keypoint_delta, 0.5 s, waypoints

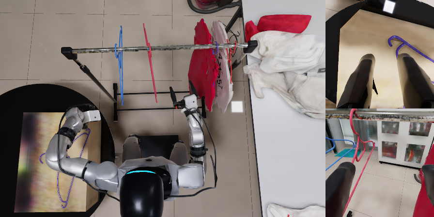R 107 955 270, -32 9 94, 95 2 32, 77. L -332 1088 121, -6 99 -9, 26 -7 -96, 23. Camera 1863, 3 98 18, 100 -3 0

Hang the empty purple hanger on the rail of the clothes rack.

R500499500498502499498502500 L467507457486497492454491464
